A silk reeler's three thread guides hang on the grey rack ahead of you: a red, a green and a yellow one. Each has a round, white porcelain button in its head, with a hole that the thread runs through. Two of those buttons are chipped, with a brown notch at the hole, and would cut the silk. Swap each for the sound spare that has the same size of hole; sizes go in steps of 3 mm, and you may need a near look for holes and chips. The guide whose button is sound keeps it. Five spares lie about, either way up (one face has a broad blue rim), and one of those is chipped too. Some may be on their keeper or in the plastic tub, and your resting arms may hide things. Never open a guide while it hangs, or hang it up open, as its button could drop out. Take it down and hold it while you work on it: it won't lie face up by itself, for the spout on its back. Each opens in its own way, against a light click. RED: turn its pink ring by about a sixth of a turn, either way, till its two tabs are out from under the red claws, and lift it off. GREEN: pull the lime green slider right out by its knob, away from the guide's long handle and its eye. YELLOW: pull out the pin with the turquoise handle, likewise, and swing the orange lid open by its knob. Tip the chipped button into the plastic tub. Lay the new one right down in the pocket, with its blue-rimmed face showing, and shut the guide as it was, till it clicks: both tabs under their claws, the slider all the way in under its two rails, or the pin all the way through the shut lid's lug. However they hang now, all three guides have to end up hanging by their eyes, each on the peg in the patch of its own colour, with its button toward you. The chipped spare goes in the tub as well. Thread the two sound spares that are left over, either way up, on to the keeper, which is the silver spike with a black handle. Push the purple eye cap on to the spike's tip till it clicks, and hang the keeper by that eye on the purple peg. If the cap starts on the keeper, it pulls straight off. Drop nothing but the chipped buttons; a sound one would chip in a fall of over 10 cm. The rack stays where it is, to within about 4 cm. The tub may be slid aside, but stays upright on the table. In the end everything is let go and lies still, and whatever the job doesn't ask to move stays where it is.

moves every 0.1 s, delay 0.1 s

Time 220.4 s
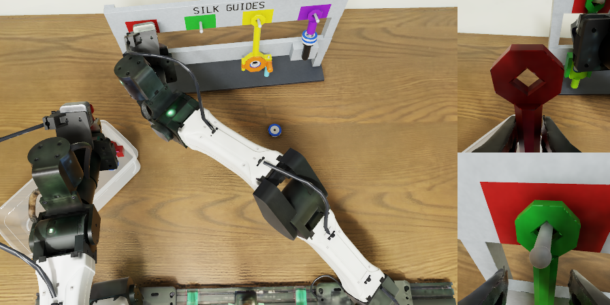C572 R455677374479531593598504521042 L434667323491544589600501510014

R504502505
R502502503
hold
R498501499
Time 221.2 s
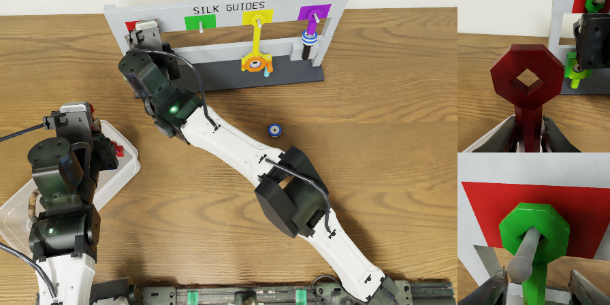C572 R456678375478532592597502522017 L434667323491544589600501510014

R500499499500500500483
R502499500500501500486
R502499500500501500486
R502499500500501500486
R500497495
R498494489500500500490
R499493487
R502491485
R502491486
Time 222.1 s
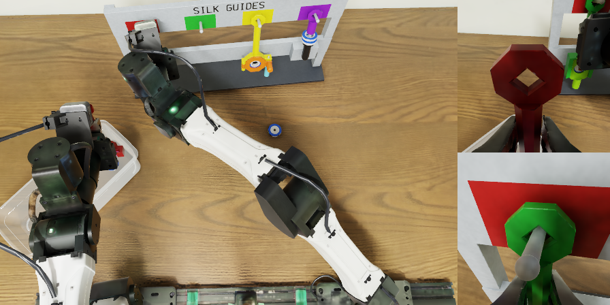C572 R455678374477532592597502523014 L434667323491544589600501510014

R502491488
R502492490
R502492490
R502492490
R502492490
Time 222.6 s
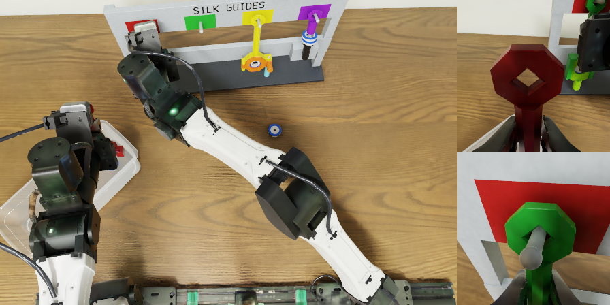C572 R455678373478532592597502523014 L434667323491544589600501510014

R501493493
R501494494
R501494495
R501495497
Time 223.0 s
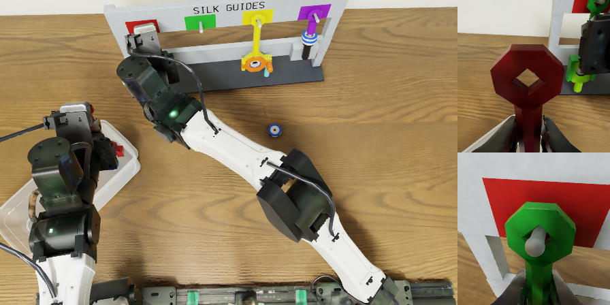C572 R456677372478532592597501523014 L434667323491544589600501510014

R501495499
R500496500
R500496500
R500496500
R500496501
R500496501
R500496501
R500497501
R500496501
R500497501
R500497501
R500497501
R500497501
R500497501
R500497501
R501495496
R501493491
R501492486
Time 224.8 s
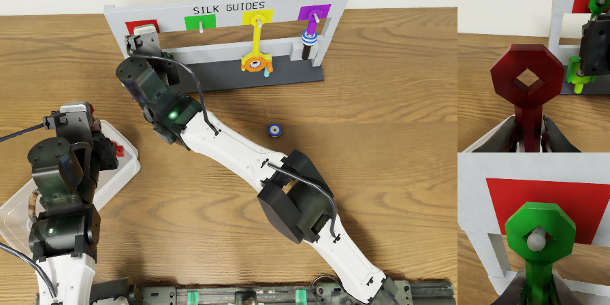C572 R456676371479533592598502522014 L434667323491544589600501510014

R500492482
R501491479
R501490477
R511488469499499501490
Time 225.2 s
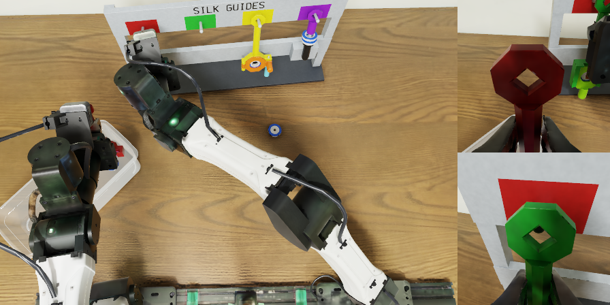C572 R457673365479533592598501522014 L434667323491544589600501510014

R521488462498499501490
R545491476497500502490
R563494493496501503490
R566502506494501502490
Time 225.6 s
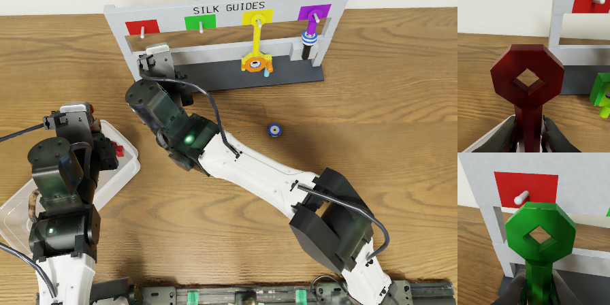C572 R466669355479535591598501522014 L434667323491544589600501510014

R565510515493500501490
R539517521494498500490
R514521524495495500490
R497522521496494500490
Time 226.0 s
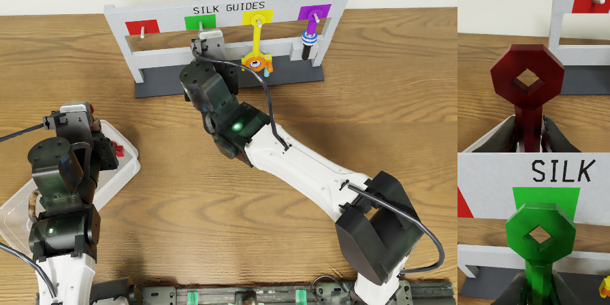C572 R488668361484539591599505516014 L434667323491544589600501510014

R491522520497494499490
R490521516498495498490
R492519512498496498490
R493516509499496498490
